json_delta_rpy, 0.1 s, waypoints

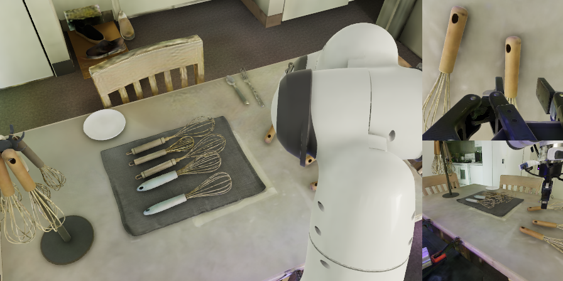R 501 -355 114, 1 -6 -100, 99 16 0, 41. Camera -28 204 958, 59 -24 -77, -37 -93 0

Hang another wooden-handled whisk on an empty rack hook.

{"arm": {"position": {"x": 6.1, "y": -11.7, "z": -8.9}, "rotation": {"roll": 1.4, "pitch": 0.0, "yaw": 0.0}, "grip": 0.47}}
